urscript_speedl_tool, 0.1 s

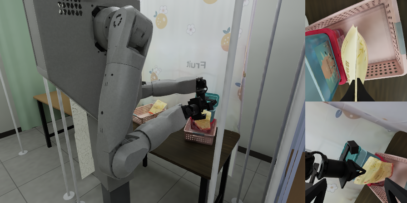R 291 397 989, 69 14 71, 22 89 -39, 78. L 343 501 1186, 17 97 16, -64 24 -73, 3. Base. Head 0 62. Camera 723, 0 34 94, 100 0 0

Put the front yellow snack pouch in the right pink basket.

speedl(in_tool([0.000, 0.000, 0.000, 0.00, 0.00, 0.00]), a=5) # right
rq_move(34) # right
speedl(in_tool([-0.066, 0.010, 0.149, 0.05, -0.14, -0.06]), a=5) # left
rq_move(255) # left
set_base([0.000, 0.000, 0.00])
set_head([0.00, 0.00])
